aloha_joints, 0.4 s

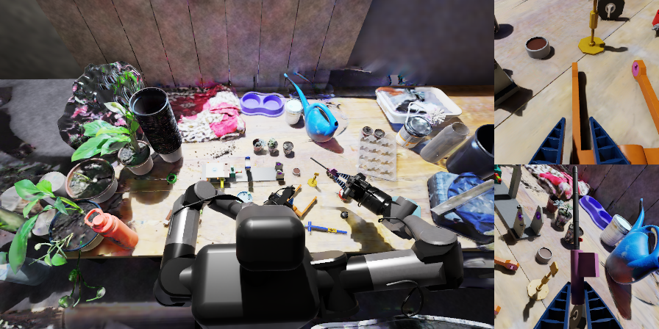R joints -34 -112 72 -101 134 41 95, 424 -381 170, 77 53 -36, 64 -57 52, 13. L joints -91 18 -103 -101 4 55 -16, 386 -191 31, 61 -59 -53, -70 -72 -1, 24. Camera -89 27 1154, 51 -2 -86, -3 -100 1
[-1.588, 0.306, -1.806, -1.765, 0.063, 0.961, -0.284, 0.24, -0.587, -1.957, 1.253, -1.758, 2.336, 0.714, 1.662, 0.13]

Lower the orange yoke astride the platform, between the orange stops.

[-1.535, 0.248, -1.776, -1.608, 0.062, 0.878, -0.246, 0.21, -0.587, -1.957, 1.253, -1.758, 2.336, 0.714, 1.662, 0.00]
